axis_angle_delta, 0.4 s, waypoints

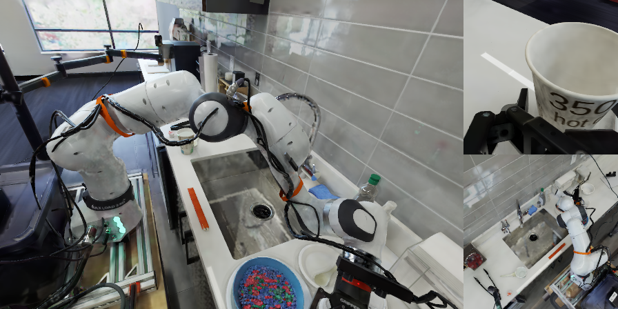R 421 -548 55, -69 -57 -45, -65 76 1, 86. Camera 129 -602 657, 33 76 -56, 93 -36 5

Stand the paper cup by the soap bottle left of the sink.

position: -0.4 0.1 2.5; rotation: 0.35 -0.87 0.35 1.5; gripper: 7.8
